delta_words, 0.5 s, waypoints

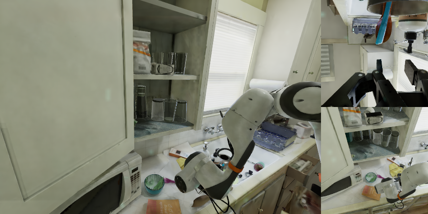R 356 507 659, 74 17 65, -66 0 75, 36. Camera 688, 1 27 96, 100 -5 0

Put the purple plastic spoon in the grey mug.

R left 51 up 34 near 37 tipnear 3 cw 2 tipleft 5 close 7
